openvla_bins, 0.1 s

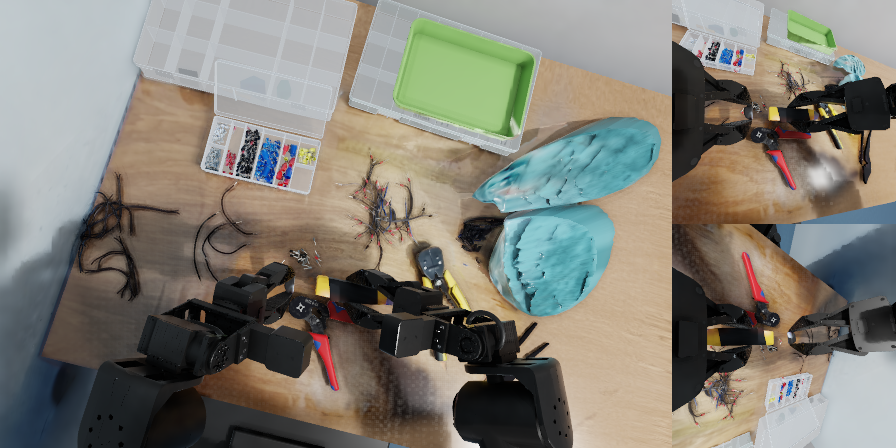R 24 112 773, -68 -15 72, 15 -99 -7, 32. L -78 98 748, 39 -14 91, -16 96 21, 28. Camera 843, 10 -15 -98

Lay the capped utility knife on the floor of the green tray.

125 128 124 132 130 125 0 128 128 128 128 128 128 0
